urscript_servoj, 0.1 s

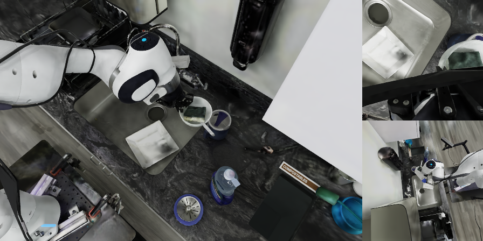R joints -2 9 -13 -123 -7 143 137, 589 -169 191, 17 -15 -97, 52 -83 22, 5. Camera 261 -477 955, 34 32 -88, 65 -76 -2
servoj([-0.0352, 0.1629, -0.2229, -2.1426, -0.1199, 2.4906, 2.3851])
rq_move(239)

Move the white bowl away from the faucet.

servoj([-0.0310, 0.1000, -0.2431, -2.2592, -0.1691, 2.5491, 2.4524])
rq_move(255)
